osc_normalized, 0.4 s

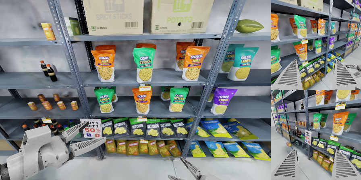R 363 -191 -255, 73 63 -26, 66 -75 0, 118. L 370 200 45, 73 -64 -26, -66 -75 0, 119. Base. Camera 56 24 420, 87 0 -50, -1 -100 -2

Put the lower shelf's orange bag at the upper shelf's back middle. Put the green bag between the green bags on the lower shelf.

[-0.074, 0.044, 0.250, 0.197, -0.188, 0.246, -0.97, -0.103, -0.048, 0.628, -0.201, -0.194, -0.245, -0.98, 0.000, 0.000, 0.000]
